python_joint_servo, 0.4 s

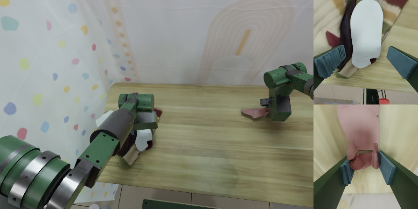R joints 26 101 -82 -65 -11 -54 114, 585 -339 40, -1 -12 -99, 100 -7 -1, 38. L joints 138 -116 -88 -86 153 46 -9, 451 194 60, 1 0 -100, 16 -99 0, 81. Camera 221 16 817, 42 15 -89, 11 -99 -12
right.servo_j([0.457, 1.758, -1.426, -1.126, -0.198, -0.941, 1.992])
right.gripper.move(0.038)
left.servo_j([2.405, -2.030, -1.528, -1.498, 2.672, 0.811, -0.155])
left.gripper.move(0.081)

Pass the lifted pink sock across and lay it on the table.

right.servo_j([0.439, 1.766, -1.455, -1.135, -0.236, -0.932, 2.024])
right.gripper.move(0.035)
left.servo_j([2.435, -2.037, -1.527, -1.503, 2.663, 0.776, -0.158])
